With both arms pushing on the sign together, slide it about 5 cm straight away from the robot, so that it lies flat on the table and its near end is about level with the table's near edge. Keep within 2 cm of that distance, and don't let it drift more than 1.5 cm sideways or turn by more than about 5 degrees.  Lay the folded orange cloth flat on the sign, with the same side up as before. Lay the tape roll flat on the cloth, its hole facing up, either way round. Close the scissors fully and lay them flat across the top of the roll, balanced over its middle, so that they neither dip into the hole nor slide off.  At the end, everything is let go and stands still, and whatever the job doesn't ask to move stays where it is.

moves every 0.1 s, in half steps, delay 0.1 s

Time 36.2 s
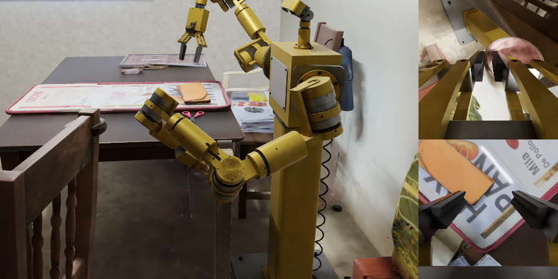C520 R477601778479595478422497563073e519543853 L515659613556564553488443581013e517625538

L501500488
L501498488
L501498488
L501498490
L501498492
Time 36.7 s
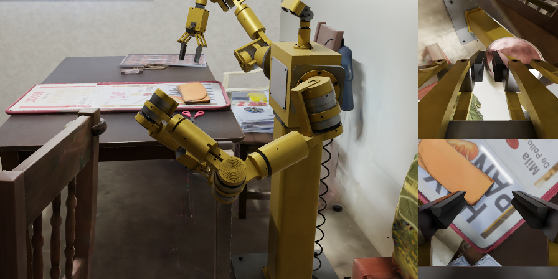C520 R477601778479595478422497563073e519543853 L516659610556564553488443581013e518625537

L501496494
L501496494
L501496494
L501496494
L500498496
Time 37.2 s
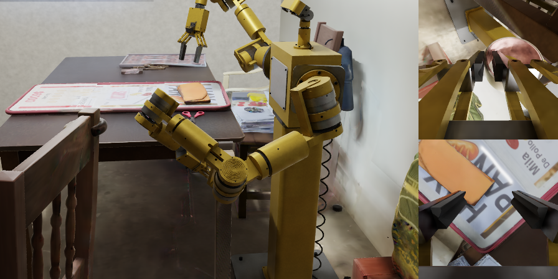C520 R477601778479595478422497563073e519543853 L516658608557563553488443581013e518624536

L501490494
L501482492
L499488494
L498496498
hold
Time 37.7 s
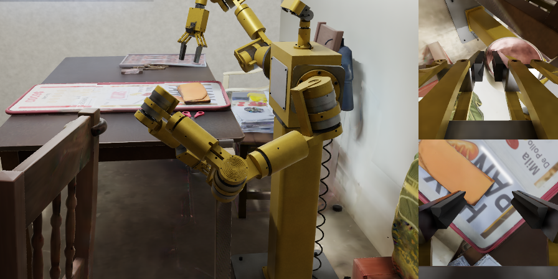C520 R477601778479595478422497563073e519543853 L516656607557563553488443581013e518622535

hold
L487484494505504513490e499488494
L456440483515512546490e496454479
L425388469523522583490e500416462
L414350456522530607490e512394449
L423336451517532615490e522396448
